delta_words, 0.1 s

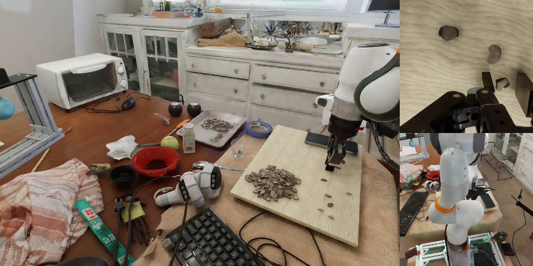R 393 447 566, 0 100 0, -38 0 -92, 27. Camera 501, 0 51 86, 100 0 0

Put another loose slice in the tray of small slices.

R right 0 tipaway 0 close 1
